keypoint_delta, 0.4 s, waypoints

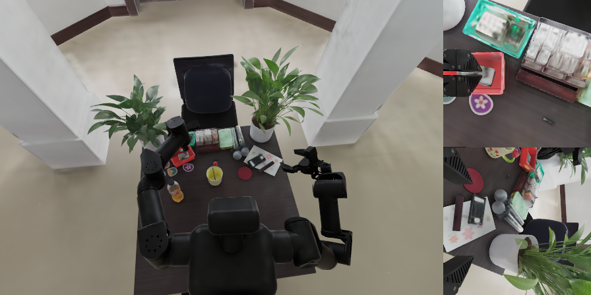R 339 1106 599, -54 58 61, 75 0 66, 108. L -225 1211 715, -4 100 7, 50 8 -86, 5. Camera 1323, 0 86 51, 100 0 0

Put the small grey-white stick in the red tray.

R500500500 L500547503496500504501500496
